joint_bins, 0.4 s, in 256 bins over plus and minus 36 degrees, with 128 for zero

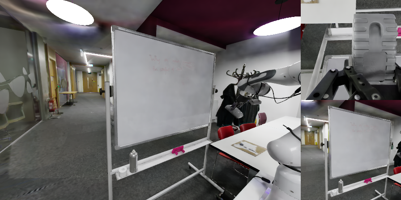R joints -28 -21 -16 -130 14 129 -48, 410 -337 425, 45 -2 -89, 6 100 1, 56. Camera -37 808 639, 86 -50 -14, -50 -87 4

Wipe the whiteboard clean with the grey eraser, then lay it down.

136 101 144 125 142 138 145 46
